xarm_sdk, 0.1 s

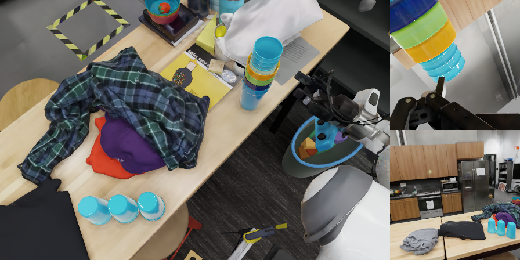R 594 222 265, -21 94 28, -82 -33 46, 88. Camera 123 149 909, 30 26 -92, 65 -76 0
arm.set_servo_cartesian([593.7, 221.8, 264.7, 59.1, 57.4, 166.2])
arm.set_gripper_position(847)

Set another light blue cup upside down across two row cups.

arm.set_servo_cartesian([615.7, 233.9, 255.9, 34.0, 64.7, 137.8])
arm.set_gripper_position(848)
